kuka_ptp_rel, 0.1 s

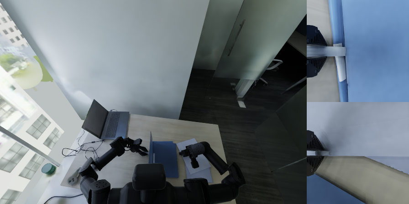R joints -14 -69 21 -113 73 -66 44, 383 -313 23, 33 9 -94, -27 96 0, 9. L joints -41 42 -56 -99 12 26 -62, 395 24 22, -9 -66 -75, -99 14 0, 20. Camera -80 -13 1254, 67 -3 -74, -4 -100 1

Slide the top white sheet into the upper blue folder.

R: PTP_REL {A1 -0.54, A2 -0.48, A3 -0.22, A4 -0.65, A5 -2.71, A6 -0.24, A7 2.07}
R: GRIP(0.0)
L: GRIP(0.0)
